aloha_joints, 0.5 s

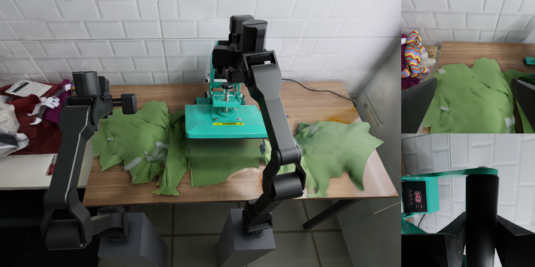R joints 9 87 102 -34 1 -87, 449 -162 432, 94 14 -31, 31 0 95, 22. L joints 0 70 74 -44 0 -1, 353 229 293, 78 0 -63, 0 -100 1, 86. Camera -182 -36 895, 55 -3 -83, -4 -100 0
[0.006, 1.214, 1.298, -0.767, 0.008, -0.009, 1.00, 0.157, 1.518, 1.789, -0.587, 0.011, -1.521, 0.26]

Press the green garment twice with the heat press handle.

[0.006, 1.214, 1.298, -0.767, 0.008, -0.009, 1.00, 0.139, 1.653, 1.981, -0.628, -0.009, -1.531, 0.22]
